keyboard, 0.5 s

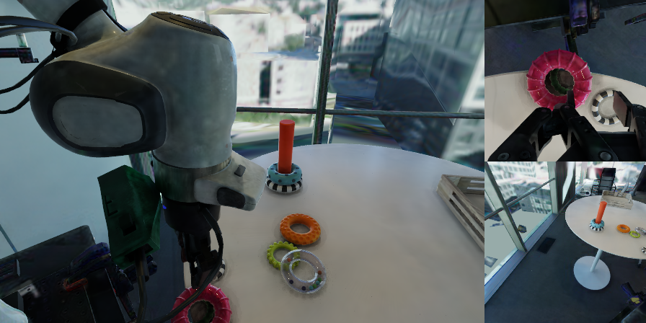R -88 343 279, -13 99 5, -48 -10 87, 46. Camera 428, -1 48 88, 100 3 0

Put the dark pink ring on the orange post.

> a4 f25 s3 i1
